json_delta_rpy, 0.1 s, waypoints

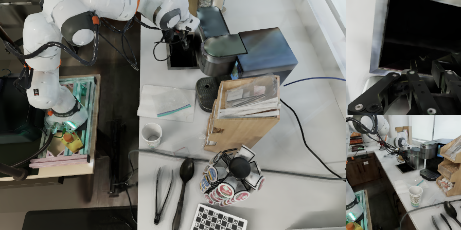R 613 297 86, 17 4 -99, -16 99 1, 28. Camera 473 -572 1002, 4 45 -89, 100 -8 0

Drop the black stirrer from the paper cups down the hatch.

{"arm": {"position": {"x": -14.8, "y": -2.3, "z": 32.5}, "rotation": {"roll": 0.0, "pitch": 0.3, "yaw": -0.5}, "grip": 0.78}}
